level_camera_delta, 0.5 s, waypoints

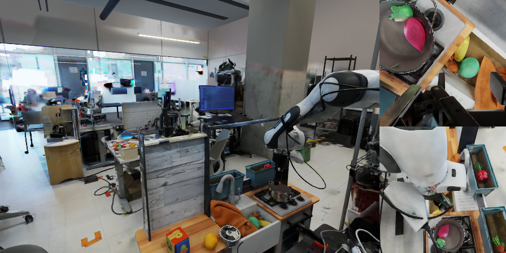R 481 530 959, -4 100 1, -39 -1 -92, 58. Camera 886, 0 22 97, 100 0 0

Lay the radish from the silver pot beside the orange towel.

R571521569499481503499
